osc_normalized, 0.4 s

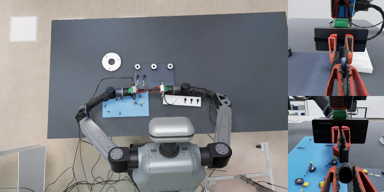R 390 52 92, 0 100 0, 100 0 1, 13. L 388 96 100, 0 -100 -2, -100 0 1, 5. Camera 170 116 1482, 13 -1 -99, -4 -100 0

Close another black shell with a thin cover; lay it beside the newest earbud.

[-0.001, 0.009, -0.007, 0.001, -0.007, 0.006, 1.00, 0.000, -0.011, 0.000, 0.000, 0.000, 0.000, 1.00]
